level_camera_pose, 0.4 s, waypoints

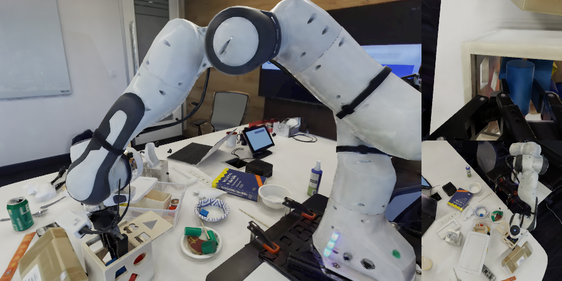R -246 537 496, 20 97 -17, -75 26 61, 30. Camera 635, 1 33 94, 100 -3 0
R438634374520597483425526561030

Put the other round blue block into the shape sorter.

R439634374520597484426526562045
